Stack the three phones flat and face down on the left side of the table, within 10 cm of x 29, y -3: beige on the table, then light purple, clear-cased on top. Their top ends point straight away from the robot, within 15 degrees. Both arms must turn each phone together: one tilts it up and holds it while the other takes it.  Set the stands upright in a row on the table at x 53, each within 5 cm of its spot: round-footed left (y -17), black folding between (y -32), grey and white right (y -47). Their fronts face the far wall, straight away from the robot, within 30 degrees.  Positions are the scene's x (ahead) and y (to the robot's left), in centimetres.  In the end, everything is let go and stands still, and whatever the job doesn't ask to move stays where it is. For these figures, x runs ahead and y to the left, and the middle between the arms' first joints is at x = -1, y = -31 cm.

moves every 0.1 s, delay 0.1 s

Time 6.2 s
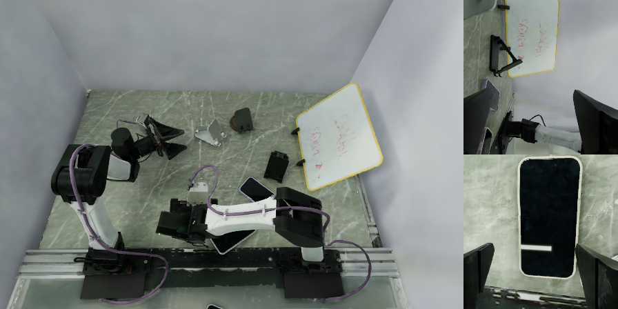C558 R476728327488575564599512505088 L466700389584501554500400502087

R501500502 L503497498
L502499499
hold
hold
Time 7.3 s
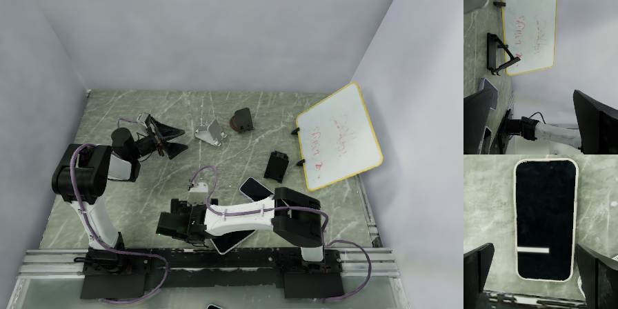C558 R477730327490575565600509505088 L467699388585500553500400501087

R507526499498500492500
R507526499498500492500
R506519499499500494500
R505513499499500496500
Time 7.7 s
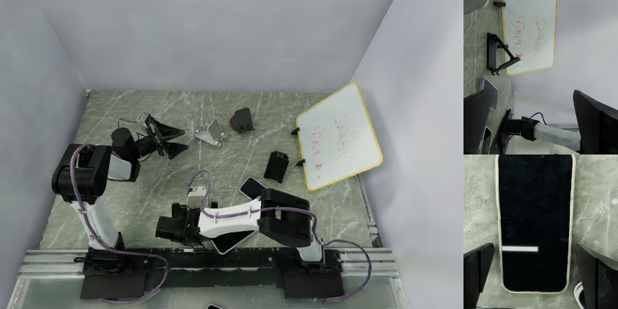C558 R479737327497576565600500505088 L467699388585500553500400501087

R502505500
R501501500499501500500
hold
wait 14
R500501499499500500472
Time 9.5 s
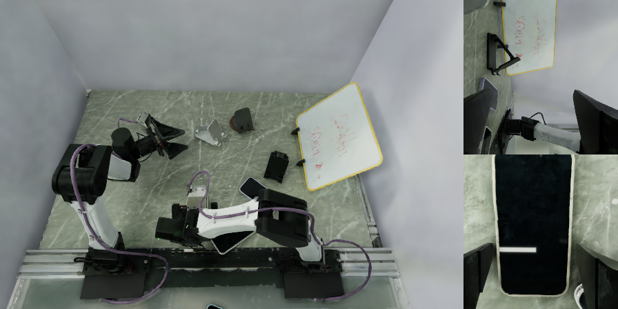C558 R479737327497576565600500504088 L467699388585500553500400501087

R500501499499500500472
R500501499499500500479
R499501499499500500484
R499501499499500500484
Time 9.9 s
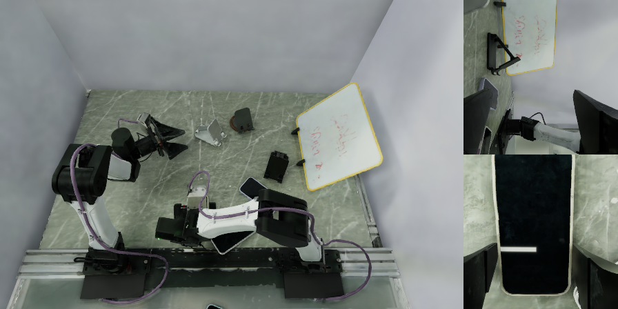C558 R479737327497576565600500504077 L467699388585500553500400501087

R500501499499500500484
R499496501
R498491503499499499490
R491478509500499506490
R484464516501499512490
R478451527504500525490
R472437537506502537490
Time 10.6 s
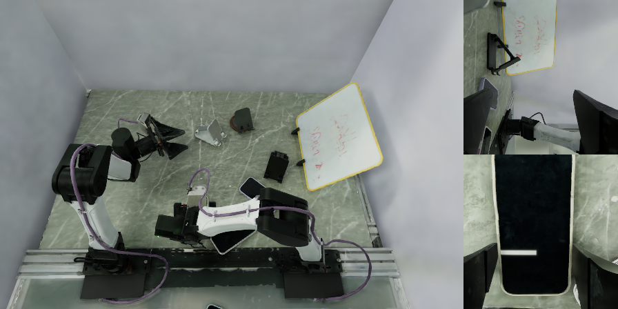C558 R478736328496579561600503503077 L467699388585500553500400501087

R473431544509503545490
R475431546511504548490
R476438545512503549490
R477442544512503549490
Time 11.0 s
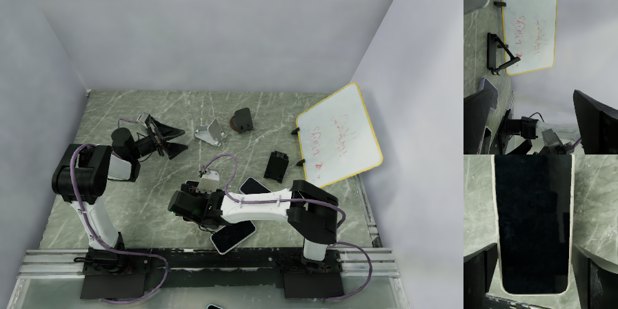C558 R476724338472572563592538497077 L467699388585500553500400501087

R477441543512504549490
R476434544513504551490
R475428544514504552490
R477424543515505554490
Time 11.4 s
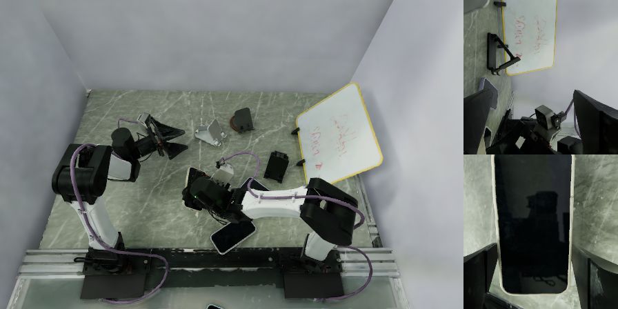C558 R476721348455559566576565493077 L467699388585500553500400501087

R480422542515506554490
R483420541515506555490
R486424540515506554490
R490430539514506553490
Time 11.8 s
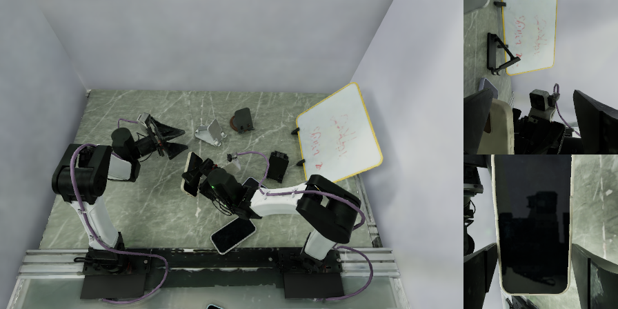C558 R473713359442537572547588492077 L467699388585500553500400501087

R494437536513506548490
R496438533513506546490
R498443527513506537490
R499450521512505529490
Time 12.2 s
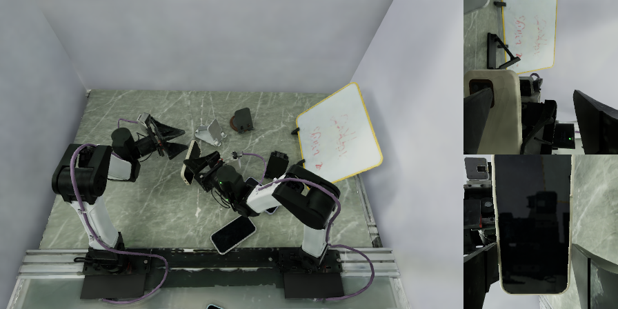C558 R472713369439521577521597490077 L467699388585500553500400501087

R500450514512504523490
R500447510512503520490
R500447509513502518490
R500448508512502516490
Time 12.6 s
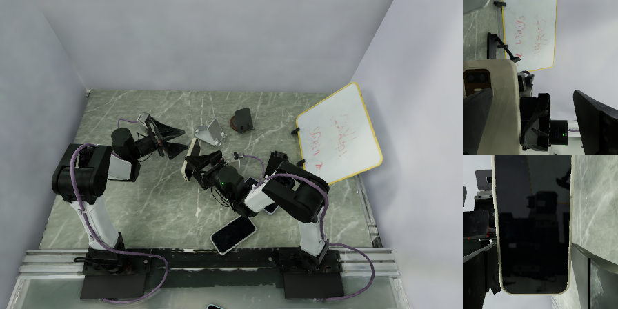C558 R471712370439517578514598490077 L467699388585500553500400501087

R500451508512502515490
R500453507511502514490
R500454507511502514490
R500457506510502513490
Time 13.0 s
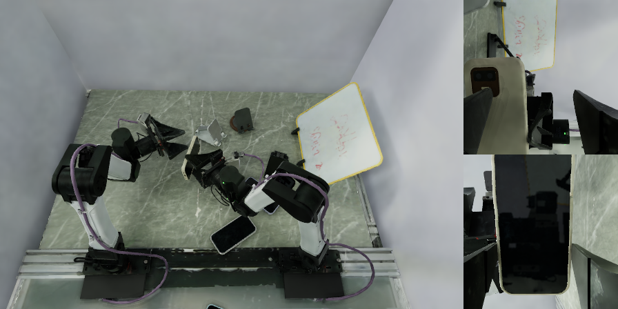C558 R471710371439513578511599492077 L467699388585500553500400501087

R500461504509502512490
R499467503508501510490
R500473502506501508490
R500480501505501505490
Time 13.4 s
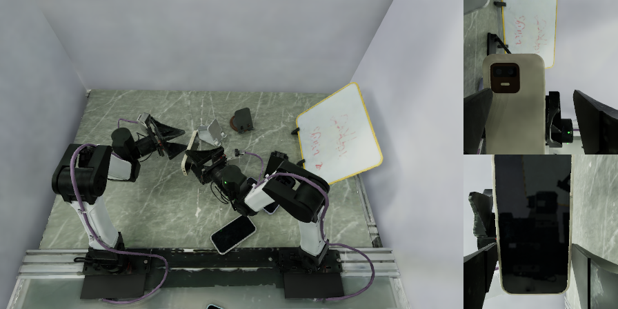C558 R471704372439504579503600497077 L467699388585500553500400501087

R500488500503501503490
R500495500
R499502499
R499506498
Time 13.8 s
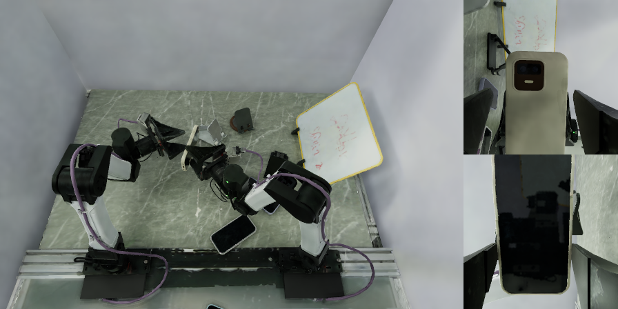C558 R471699373440499580499600501077 L467699388585500553500400501087

R499506498
R499506498
R499506499
R499506499
R500506499
R500506499
R500505500
R500503500 L501499500501501501500
R500500500500500500490 L502499499
L503498499502503502500
R500497500 L504496499502503502500
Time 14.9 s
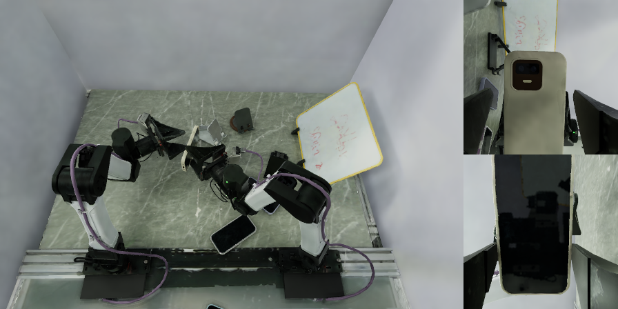C558 R472700373440500580500600500077 L467700388585501553500400501087

R500497500 L504495499502503502500
R500497500 L503496498502503501500
R499497500 L503495496502503501500
R500497500 L503494496503503501500
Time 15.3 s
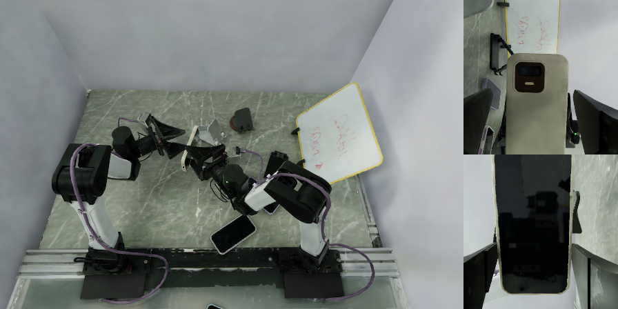C558 R472700373440500580500600500077 L467700389585502552502400501087

R500497500 L503494497502503501500
R500497500 L503493497502502500500
R499497500 L505493496502503500500
R499497500 L507493495502503500500
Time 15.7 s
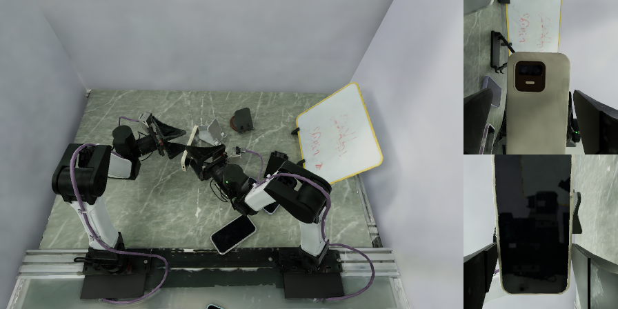C558 R472700373440500580500600500077 L468700388586502550502400501087

R500497500 L512495492502504500500
R500497500 L515497491501505500500
R500497500 L515498491501504500500
R500497500 L512499493501503500500
